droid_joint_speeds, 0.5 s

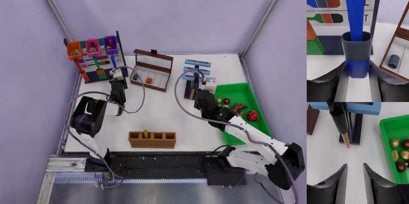R joints 38 60 43 -19 38 24, 292 -193 191, 87 -8 -48, -9 -100 0, 28. L joints -16 104 39 60 -27 -2, 470 254 137, 98 19 -8, 20 -98 0, 33. Camera -157 29 973, 48 2 -88, 0 -100 -3

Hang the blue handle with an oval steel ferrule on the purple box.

[0.00, 0.00, 0.00, 0.00, 0.00, 0.00, 0.67, 0.01, 0.00, 0.01, -0.02, 0.02, 0.00, 1.00]
